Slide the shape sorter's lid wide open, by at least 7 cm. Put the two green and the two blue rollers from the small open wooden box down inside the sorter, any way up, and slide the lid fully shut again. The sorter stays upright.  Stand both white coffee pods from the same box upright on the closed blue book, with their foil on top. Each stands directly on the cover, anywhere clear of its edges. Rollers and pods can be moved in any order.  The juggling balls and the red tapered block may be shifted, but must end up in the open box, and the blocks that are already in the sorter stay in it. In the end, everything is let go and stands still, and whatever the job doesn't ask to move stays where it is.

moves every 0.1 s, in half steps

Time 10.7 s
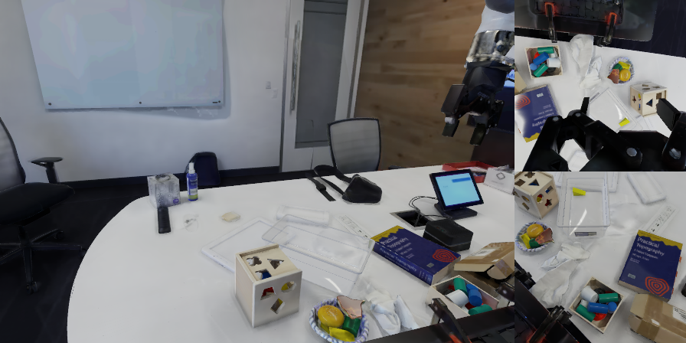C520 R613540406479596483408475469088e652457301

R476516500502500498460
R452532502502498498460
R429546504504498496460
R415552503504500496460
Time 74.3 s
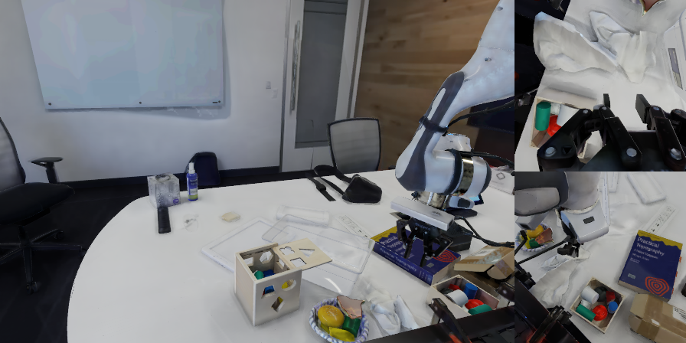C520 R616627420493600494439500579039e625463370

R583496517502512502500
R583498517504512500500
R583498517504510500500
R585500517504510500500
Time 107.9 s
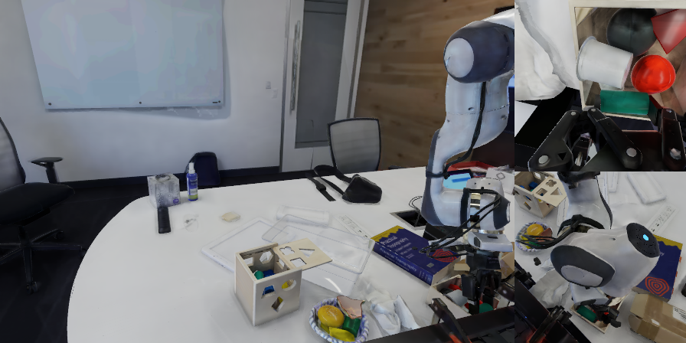C520 R655652402499593464591516539061e615488393

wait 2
R500480500
R500460500
R498430500
R492406497
R476388496497500508490
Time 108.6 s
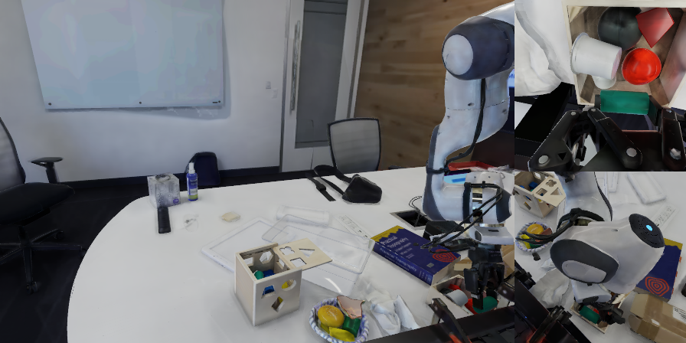C520 R657647404503593464591512540061e612485389

R462380495499500510490
R444394493501484514490
R433410488500470518490
R415430487500458520490
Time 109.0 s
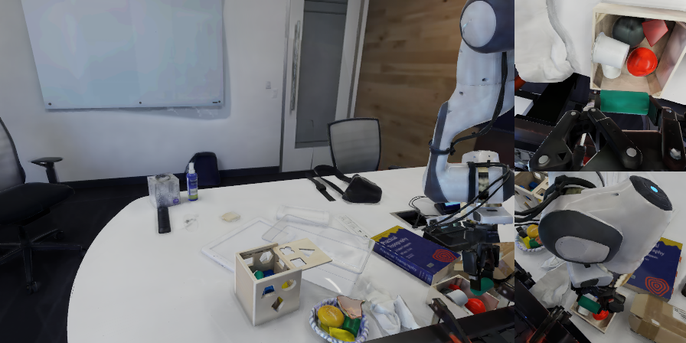C520 R652634406505594465586514549061e611474379

R407442486500452518490
R403452490500450518490
R404458492502448518490
R406464496502446518490
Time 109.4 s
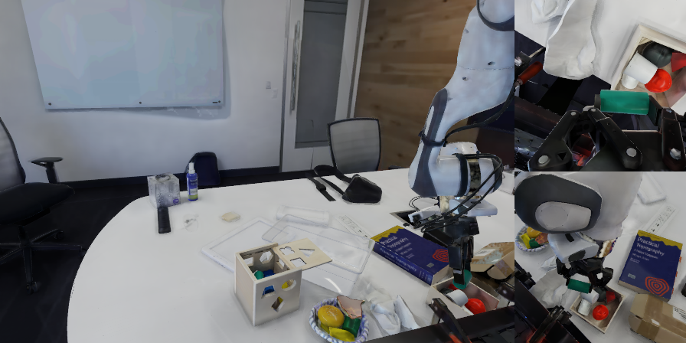C520 R638630406508594467571518568061e609469371

R408468498504446518490
R406472500504446518490
R403474502504446518490
R403476502502448518490
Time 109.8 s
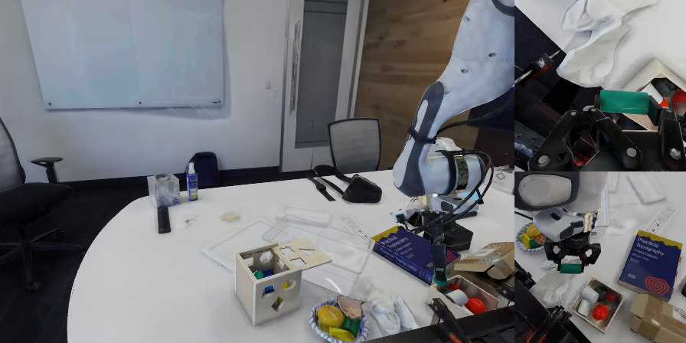C520 R624628407511595471551520584061e608466366

R405476504503448516490
R407476508503448516490
R407474512503448516490
R404474514503448514490
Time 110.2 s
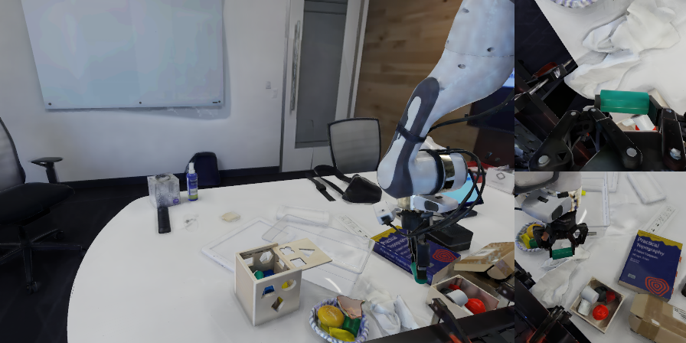C520 R609627408512596475528521594061e606465362

R404474516503448514490
R404476518503448514490
R406476518503448514490
R408476518503448514490
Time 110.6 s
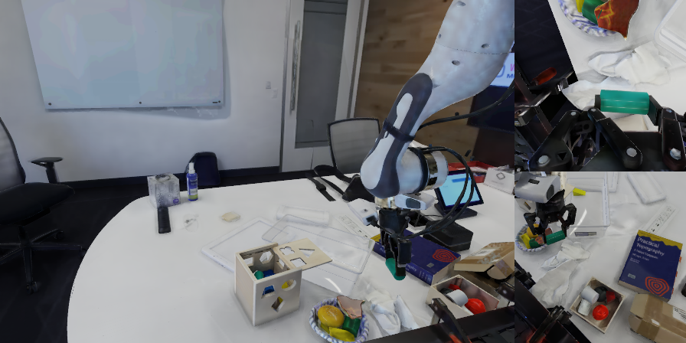C520 R594626409512597480503520598061e604465360

R410476519503448512490
R410476521503448512490
R410478521503448512490
R410480523503448510490
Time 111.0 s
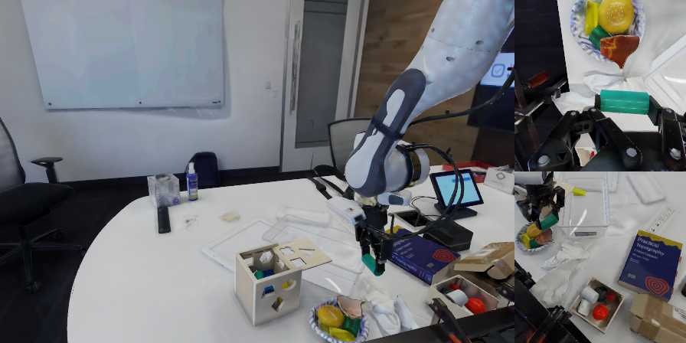C520 R580624411510598485478517596061e602466358

R412482523505448510490
R412486525505448508490
R412490525503448508490
R411492527503446508490
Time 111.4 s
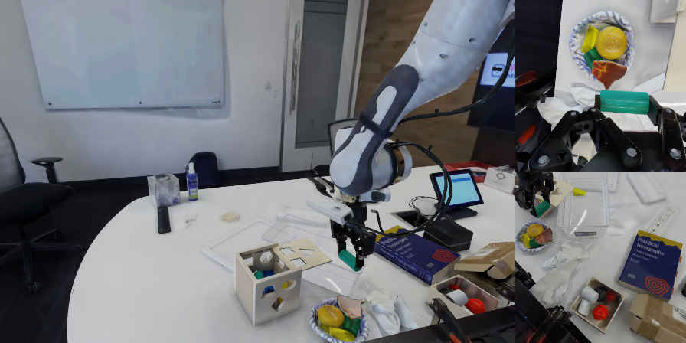C520 R565622412508599489455513588061e599466357

R411494529503446508490
R411496531505450506490
R411496531505452506490
R411498533503456506490
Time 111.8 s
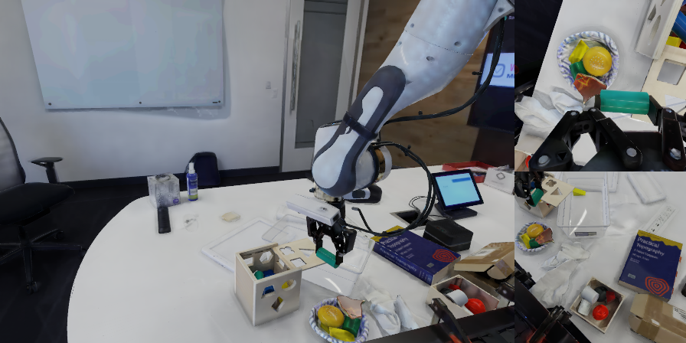C520 R551621413506600493436509576061e595469357

R409498532503458506490
R409498532504460504490
R409500532504462504490
R409500532502462504490
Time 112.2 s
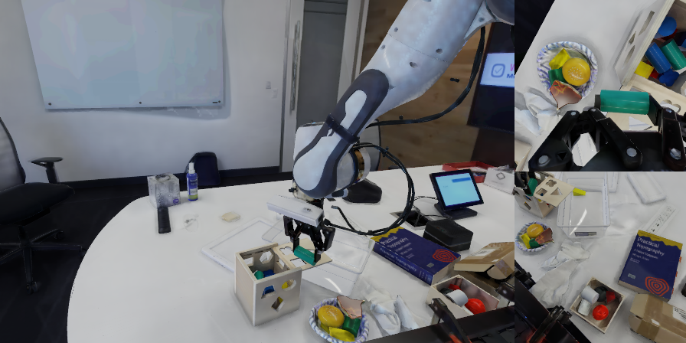C520 R536622415502600497423504563061e591473358

R411500531502462502490
R439500529500472500490
R445498528500474500490
R451498528500474500490
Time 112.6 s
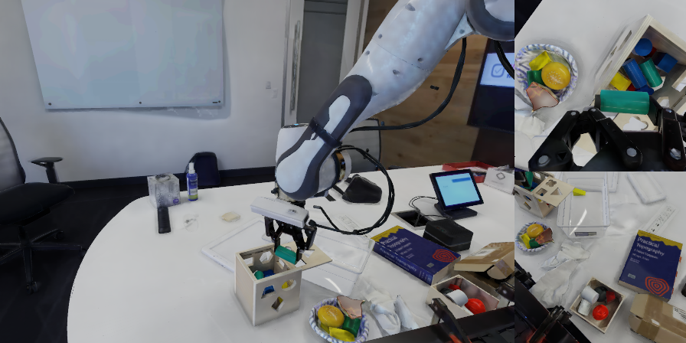C520 R525622417500600498415501553061e587477360

R452496526500474500490
R466494523500480498490
R472494524498484498490
R478492524498484498490
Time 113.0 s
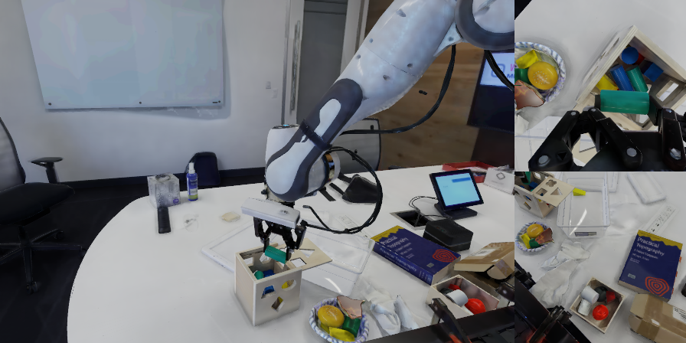C520 R518623418499600499411500546061e584480360

R478492524498484498490
R482492523500486498490
R484492523500486498490
R488492521500488498490
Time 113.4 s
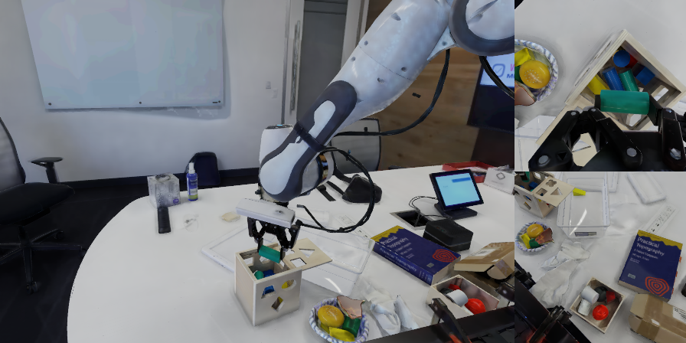C520 R514623418498600500409499542061e583482361

R488492521498488498490
R488490521498488498490
R492490521498490498490
R498490522498492498490
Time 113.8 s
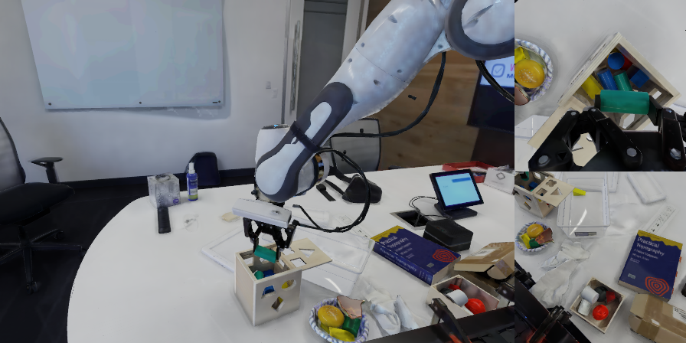C520 R512623418498600500408498540061e582483361

R504490520498492498490
R508490521498492498490
R508488519498494496490
R508488519498494498490
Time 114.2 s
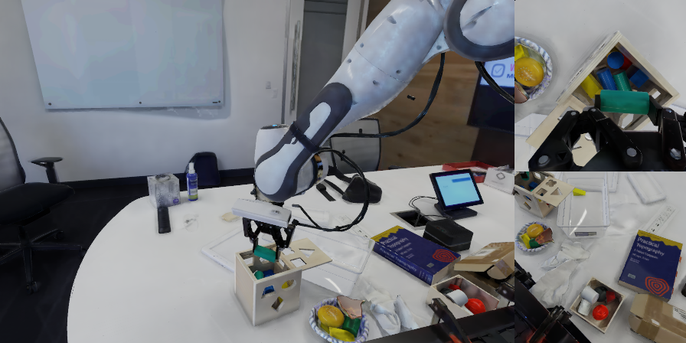C520 R512623419498600500408499538061e582483362

R507490517
R505492512
R504494504
hold
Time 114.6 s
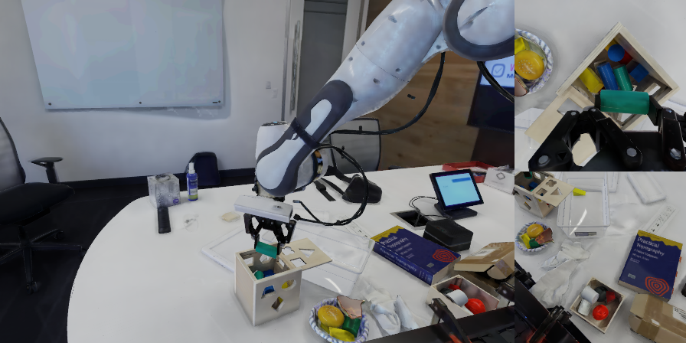C520 R512622422499600499407499537061e583483363

R499498494
R501498494
hold
hold
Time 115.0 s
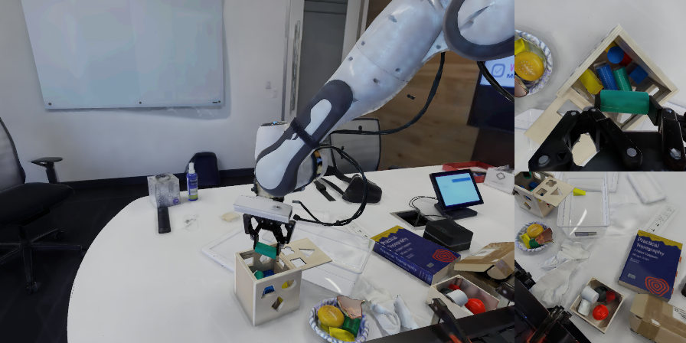C520 R512622421499600499407499536061e583483363

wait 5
R504526498
R504552498502502498490
R504554500
R498566504
R494568505
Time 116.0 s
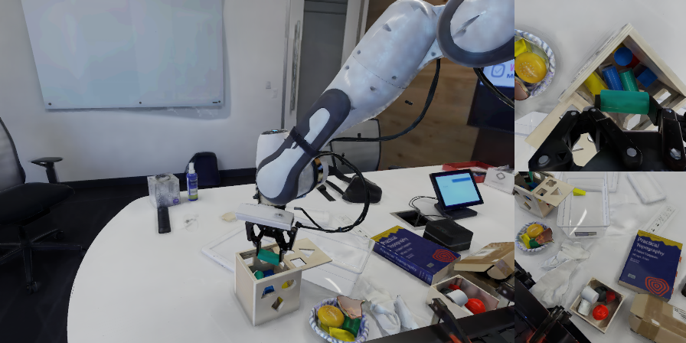C520 R514628420501600498407501536061e582486364

R489566507
R485556507
R481550508
R477544508
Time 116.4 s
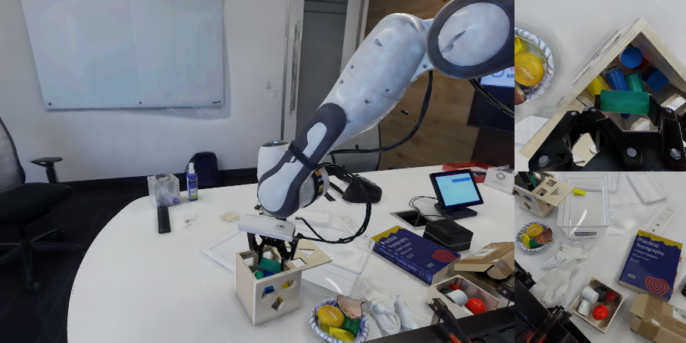C520 R516634420501600499407502536061e579489365

R477540508
R477538508
R477538508
R477536508
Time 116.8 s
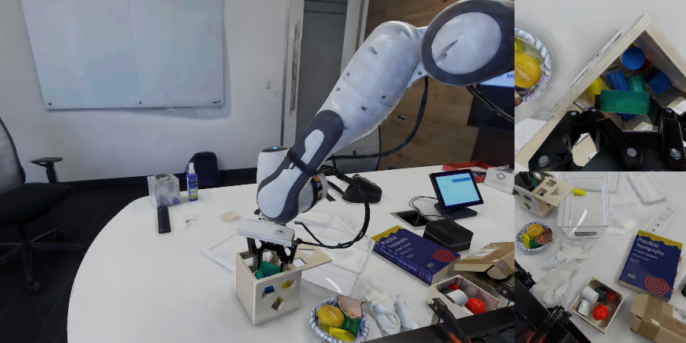C520 R515638420502600499407502536061e578491366

R477536506
R477530506
R479526506
R479520506
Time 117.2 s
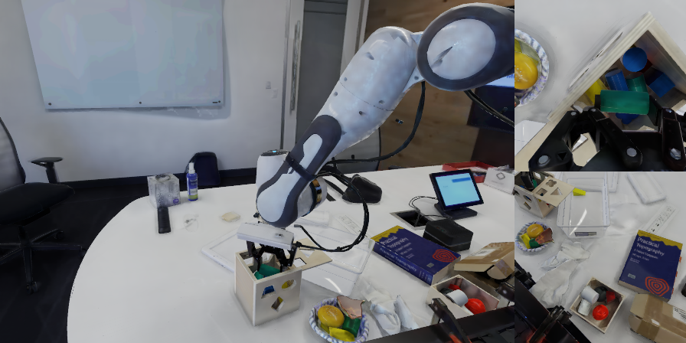C520 R515640420502600499407502536061e577493366

R479518506
R479518506
R479518506
R484516505
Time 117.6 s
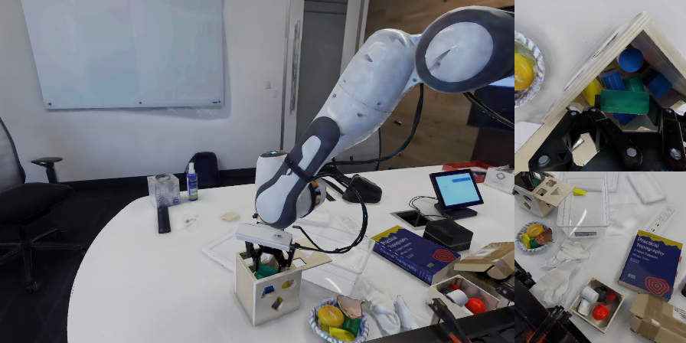C520 R514641420501600500407501536061e577494366

R490514503
R494508503
hold
hold
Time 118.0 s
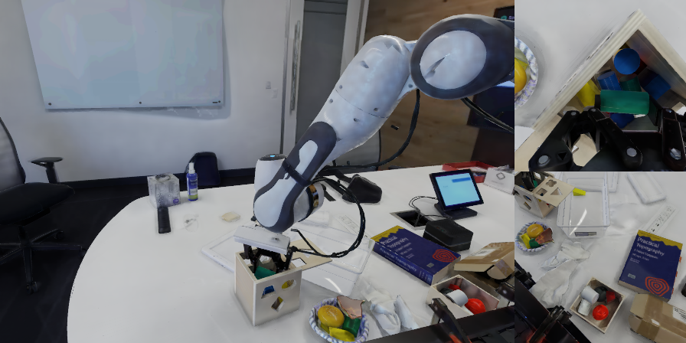C520 R513643421500600500407500537061e576496367

R500494500
R502496498
R504496496
R504496496
R504496496
R504496496
R504496496
R504496496
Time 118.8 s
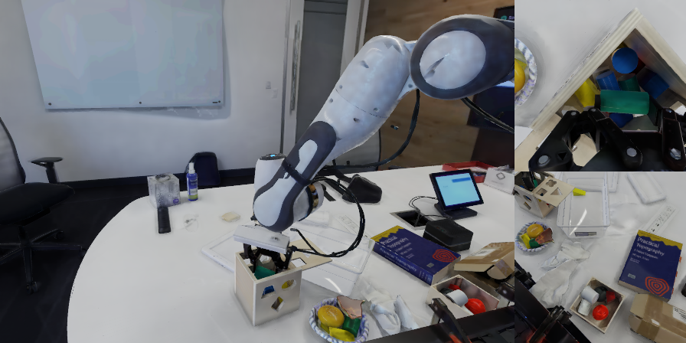C520 R512642421499600500407499537061e576496367

R504496496500498498514
R504496496500498498508
R504496496500498498508
R504496496
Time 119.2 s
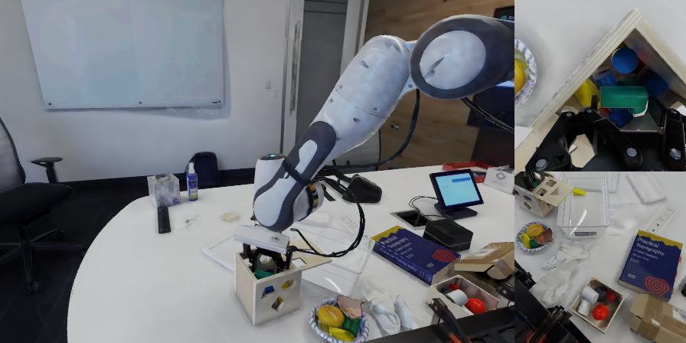C520 R512642421499600500407499537069e576496367

R504496496
R504496496
R504498496
R504498498
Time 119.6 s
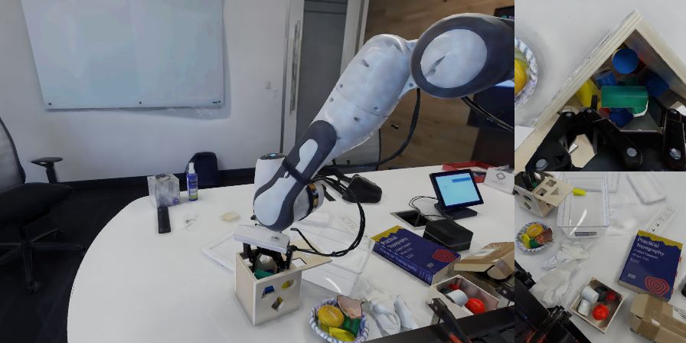C520 R512642421499600500407500537069e576495367

hold
hold
hold
R502476502
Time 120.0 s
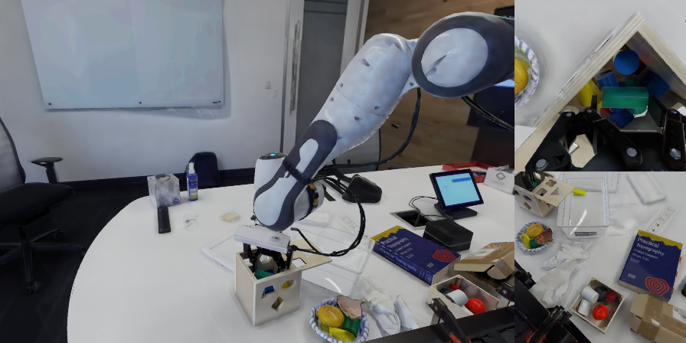C520 R513642420500600500407500536069e577495367

R502450502
R502426502
R504412502
R506408502
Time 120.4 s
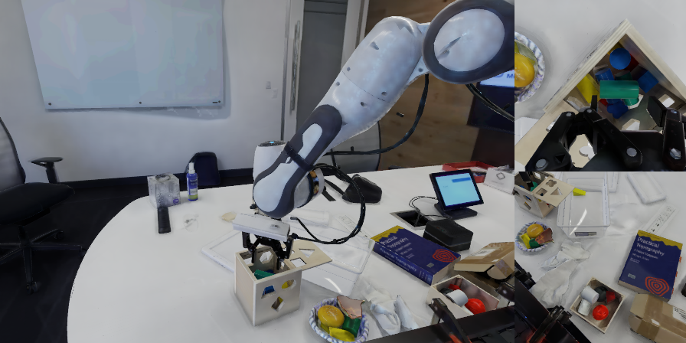C520 R512632421500600499407500536069e579489365

R508410501
R508440501
R508468501
R508492501
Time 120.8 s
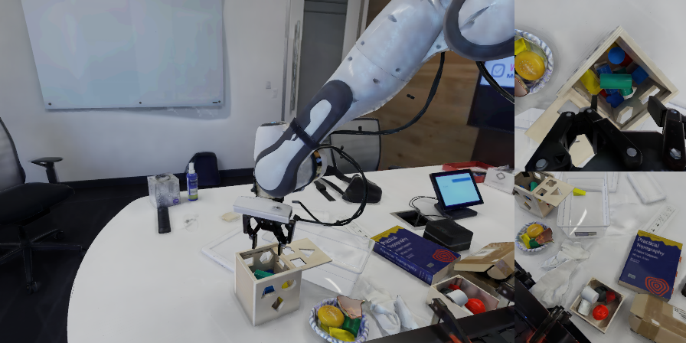C520 R512622420499600499406500535069e583483362

R506504502
R504506504
R499504506
R495502508
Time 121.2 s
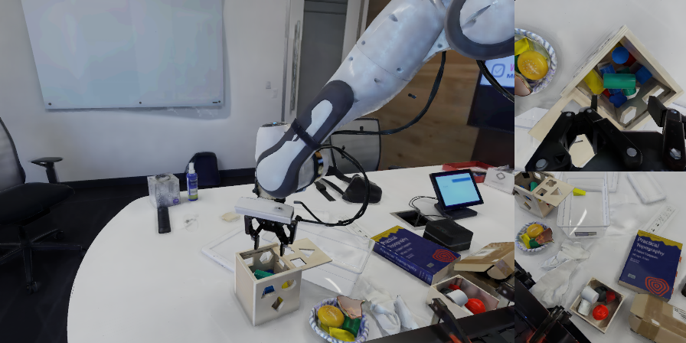C520 R513623420500600499407501536069e583483362

R494502505
R494502505
R494502505
R494502505
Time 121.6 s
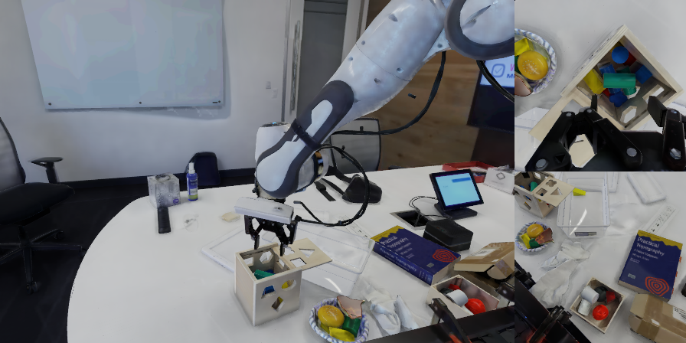C520 R513622420500600499407501536069e583483362

R494502505
R494504503
R496504504
R496504504
R496504502
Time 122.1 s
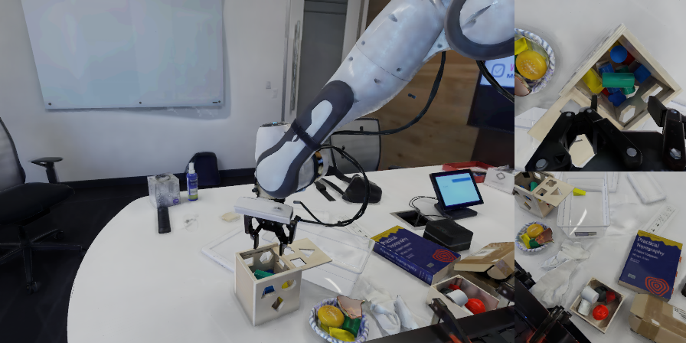C520 R513622421500600500407500536069e583483362

R521502514500512500460
R544500524500524500460
R565498534500534500460
R580496533498538502460
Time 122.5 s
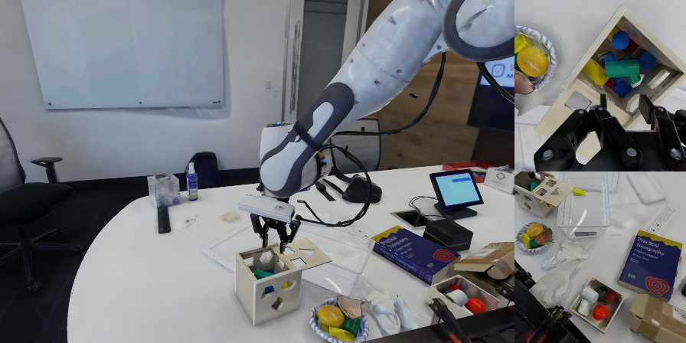C520 R518623426501600502411500546043e583483363

R586494525496540502460
R589488522496542504462
R589482518496542504471
R587478515496542506480
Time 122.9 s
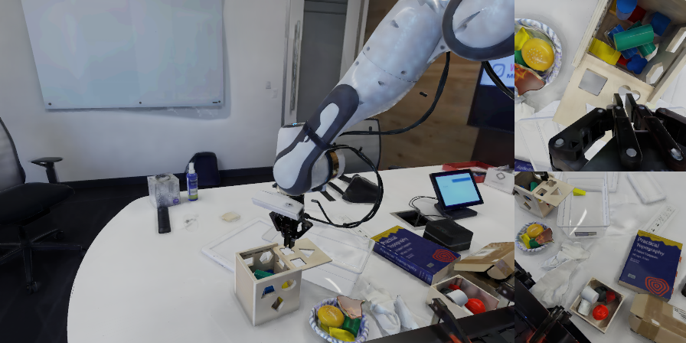C520 R530624433503600502423501563007e585482364

R587478513496542506489
R587478511496542506500
R587478511496542506500
R585480511496542506500
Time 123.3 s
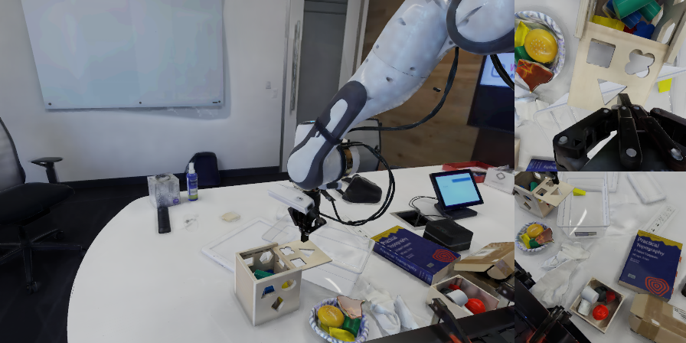C520 R542623439503600502437500578000e588480366

R585480511496544506500
R583482511496544506500
R581490511495532508500
R579498511495520508500
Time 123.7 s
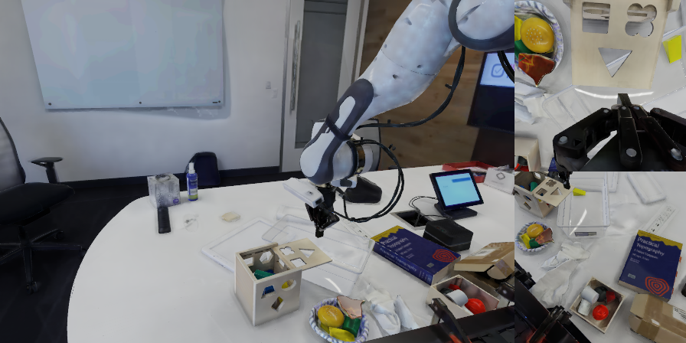C520 R554623444503600502453500588000e591478367

R558510501496512506500
R535516491496504506500
R512526481496500506500
R500538478497498508500
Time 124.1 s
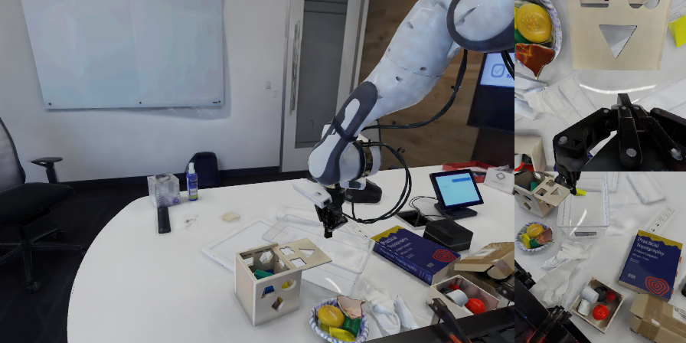C520 R560625446503600502457500590000e592479370

R496548480497498508500
R498554482496498506500
R501542486496500506500
R499528490496500506500
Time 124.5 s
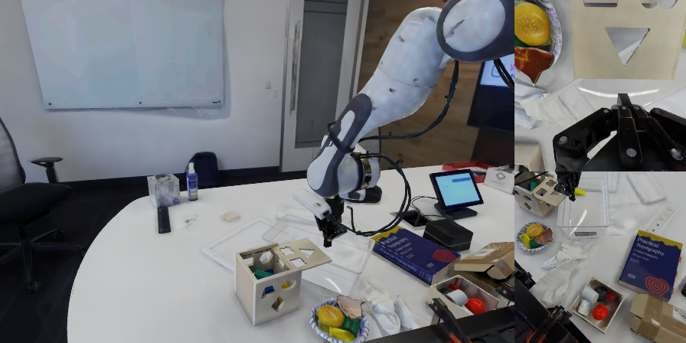C520 R560632444503600502457500590000e590482371

R495516494496498506500
R490510495495498508500
R465506485495498508500
R442504471495498508500
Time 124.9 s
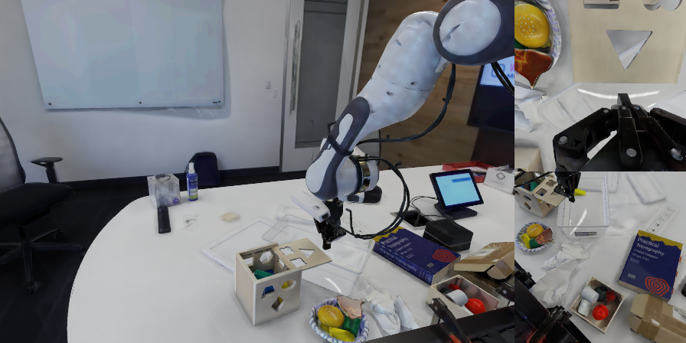C520 R558634443503600501456500590000e589483371

R423504461496500506500
R414504453
R410504448
R414504449
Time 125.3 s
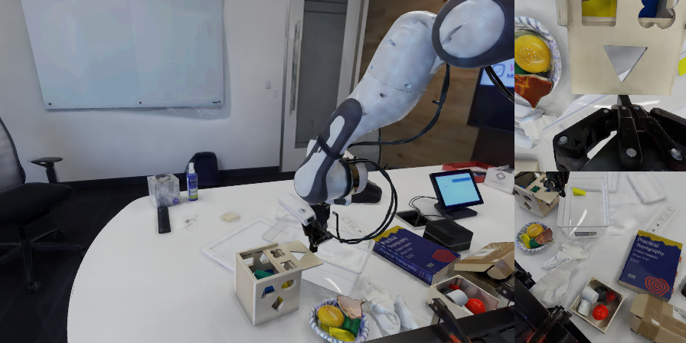C520 R546634438501600502455498589000e586484369

R437504461494502501500
R449504468494502501500
R460504473494502501500
R464502473494502501500
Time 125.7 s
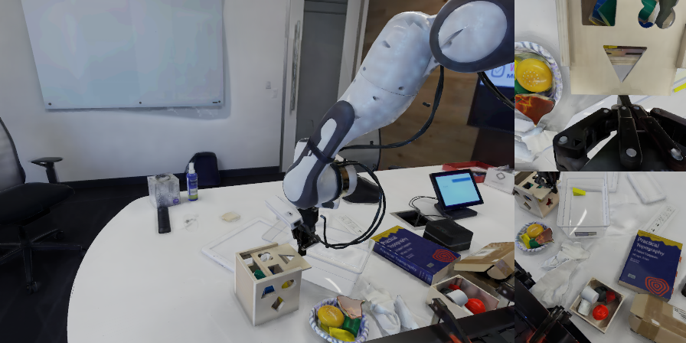C520 R538634435501600503455498589000e583486366

R466502473494502501500
R470502475494502501500
R474500478494502501500
R478500478494502501500
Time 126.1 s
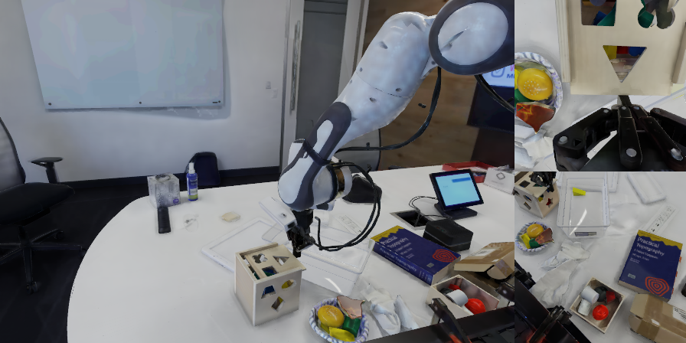C520 R534634433500600503455497589000e581486365

R478500478494502501500
R478500478492504501500
R478500478492502499500
R482500480492502499500
